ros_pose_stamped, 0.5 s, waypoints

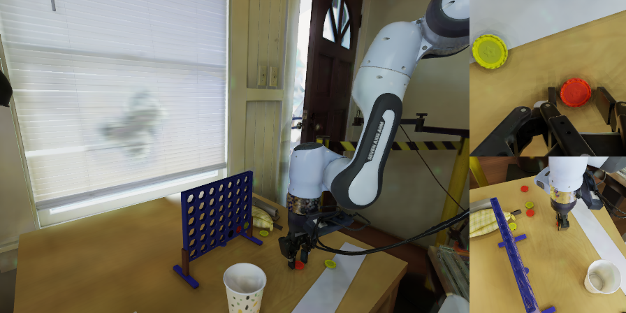R 463 11 13, 0 0 -100, 55 84 0, 46. Camera 363 636 479, 43 -87 -25, -89 -45 1
pose: {position: {x: 0.4634, y: 0.0114, z: 0.0133}, orientation: {x: 0.287, y: 0.958, z: 0.001, w: 0.001}}
gripper: {position: 0.0459}

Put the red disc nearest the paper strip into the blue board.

pose: {position: {x: 0.4635, y: 0.0109, z: 0.0132}, orientation: {x: 0.287, y: 0.958, z: 0.001, w: 0.001}}
gripper: {position: 0.0026}
